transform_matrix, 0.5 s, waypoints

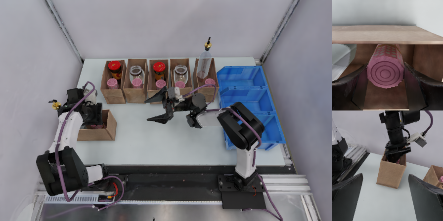R 252 96 240, -21 95 23, 97 17 19, 78. L 262 367 109, 46 2 -89, 4 -100 0, 55. Camera -170 7 951, 51 2 -86, 1 -100 -2
right matrix: -0.144 0.967 -0.211 0.252 -0.262 0.168 0.950 0.096 0.954 0.192 0.229 0.240; gripper: 0.078
left matrix: 0.889 0.037 0.457 0.262 0.032 -0.999 0.018 0.367 0.457 -0.001 -0.889 0.109; gripper: 0.055

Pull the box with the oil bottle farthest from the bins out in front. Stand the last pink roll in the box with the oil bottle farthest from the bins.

right matrix: -0.143 0.967 -0.212 0.252 -0.261 0.170 0.950 0.096 0.955 0.192 0.228 0.240
left matrix: 0.894 0.028 0.446 0.259 0.028 -1.000 0.007 0.365 0.446 0.006 -0.895 0.109; gripper: 0.070
